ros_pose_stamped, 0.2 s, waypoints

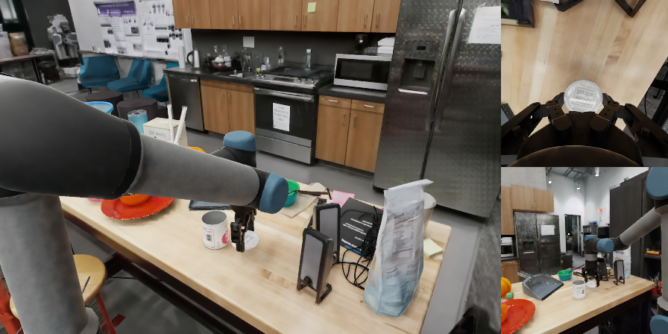R 485 43 47, 0 0 -100, -98 -17 0, 76. Camera -133 -322 611, 79 43 -44, 46 -88 -4
pose: {position: {x: 0.4853, y: 0.0430, z: 0.0468}, orientation: {x: -0.766, y: 0.643, z: 0.000, w: 0.001}}
gripper: {position: 0.0758}

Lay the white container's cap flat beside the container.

pose: {position: {x: 0.4835, y: 0.0419, z: 0.0173}, orientation: {x: -0.765, y: 0.644, z: 0.002, w: -0.001}}
gripper: {position: 0.0600}
